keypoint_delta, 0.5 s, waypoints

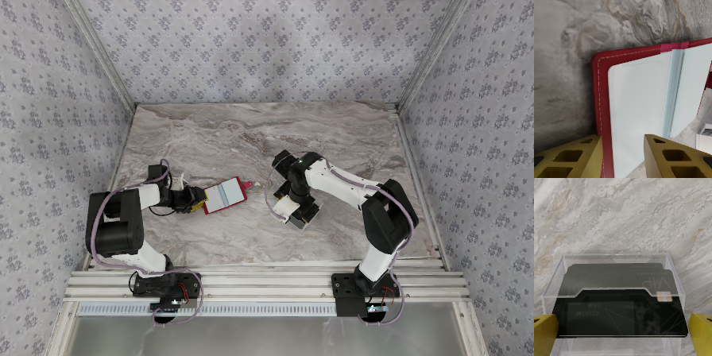R 91 881 394, -6 100 -4, -74 -1 67, 84. L -221 934 447, 65 70 27, 65 -71 27, 24. Camera 955, 0 87 50, 100 0 0

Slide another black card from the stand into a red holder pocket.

R498512498496498499504500495 L499505499493510496497501497
